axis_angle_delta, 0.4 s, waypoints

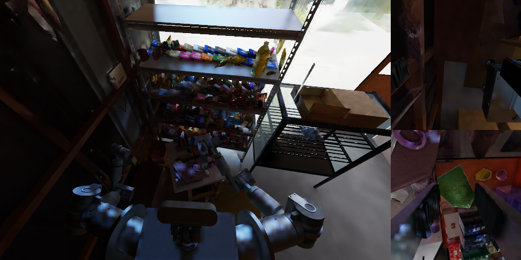R 525 -36 115, 23 8 -97, 92 30 24, 35. L 419 535 117, 3 1 -100, -1 -100 -1, 96. Camera -101 -24 1290, 62 3 -79, 5 -100 0

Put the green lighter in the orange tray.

right position: 3.6 0.7 -5.6; rotation: -0.60 0.58 0.55 0.8; gripper: 0.0
